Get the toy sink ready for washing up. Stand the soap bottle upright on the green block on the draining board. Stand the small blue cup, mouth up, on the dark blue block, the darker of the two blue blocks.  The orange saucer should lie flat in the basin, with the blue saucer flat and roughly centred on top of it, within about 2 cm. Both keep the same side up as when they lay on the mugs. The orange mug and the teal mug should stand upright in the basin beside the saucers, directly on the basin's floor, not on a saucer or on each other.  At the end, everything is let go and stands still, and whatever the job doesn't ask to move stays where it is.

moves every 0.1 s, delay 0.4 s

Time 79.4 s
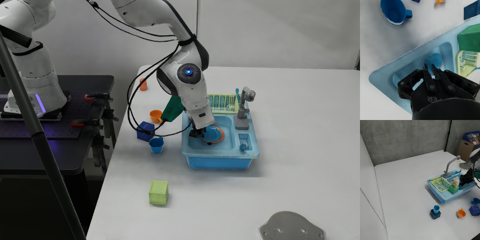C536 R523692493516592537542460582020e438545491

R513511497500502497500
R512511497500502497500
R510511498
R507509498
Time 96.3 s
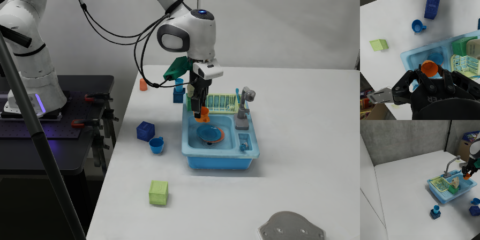C536 R521666489500600501532499595055e430530516

R525524487500497500490
R522522488
R519520490
R517518490
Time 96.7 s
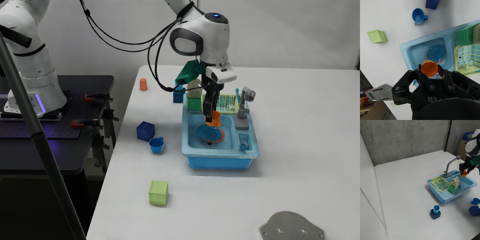C536 R529668485500600500532500595055e436536515

R516517491
R515517491
R514517492
R512516493
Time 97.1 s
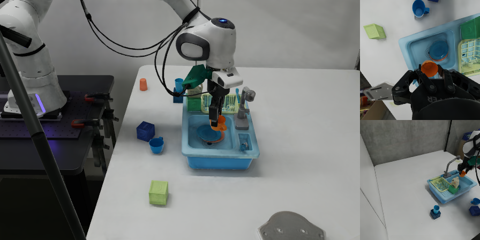C536 R534671483500600499532501595055e439540514

R510515494
R508514494
R507513494
R506512495
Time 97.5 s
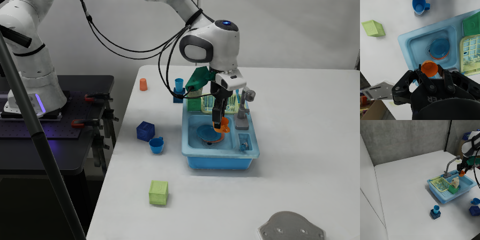C536 R536672482500600499532501595055e441542513

R505511495
R504508496
R502504498
hold
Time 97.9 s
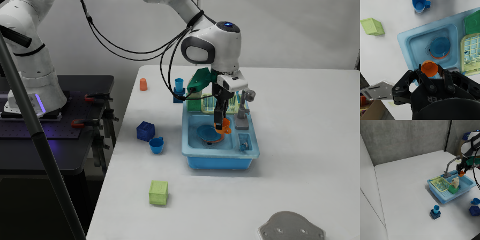C536 R537673482500600500531500595055e442544513

R500498502
R500498502
R499498501
R498498500
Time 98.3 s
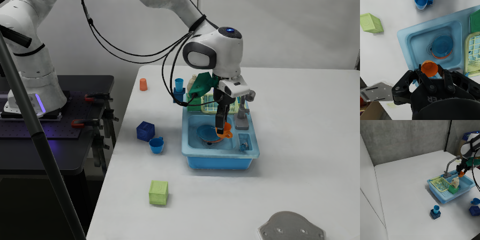C536 R538676480500600500530500595055e443546511

R498498500
R498498500
R498498500
R498498500
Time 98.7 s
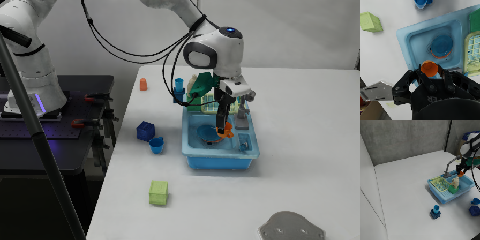C536 R539676480500600500529500596055e443546511

R498498500
R498499500
R498498500
R498498500
R498499500
R497499500
R497499500
R497500500
R497500500
R498500501
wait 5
R497506499
